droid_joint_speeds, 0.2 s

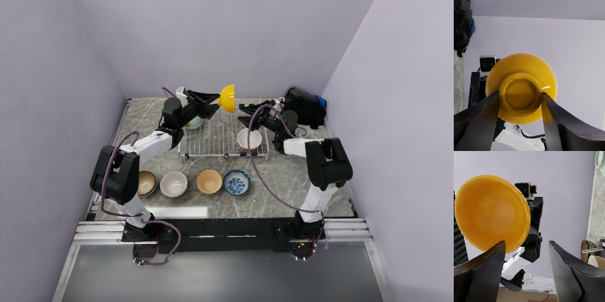R joints 11 107 53 63 -45 102, 419 -80 244, 55 83 12, 0 14 -99, 54. L joints -22 100 64 39 22 -94, 441 31 296, 72 -69 5, 1 8 100, 49. Camera -123 9 855, 51 -2 -86, -2 -100 2

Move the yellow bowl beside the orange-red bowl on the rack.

[0.00, 0.00, 0.00, 0.00, 0.00, 0.00, 0.37, 0.00, -0.01, 0.00, 0.00, 0.00, 0.00, 0.61]
